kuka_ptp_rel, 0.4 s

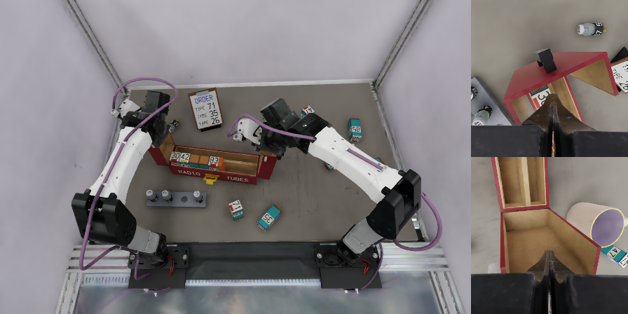R joints 42 90 86 -52 -2 -41, 300 -61 210, 37 41 -83, 93 -19 31, 0. L joints -10 85 80 -57 -31 -65, 350 305 207, 48 44 -76, 83 -52 22, 0. Camera -157 10 965, 49 4 -87, 0 -100 -5

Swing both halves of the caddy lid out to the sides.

R: PTP_REL {A1 -10.58, A2 -0.20, A3 -10.91, A4 1.12, A5 -6.99, A6 -3.77}
L: PTP_REL {A1 10.59, A2 16.41, A3 13.36, A4 -11.37, A5 1.64, A6 -3.89}
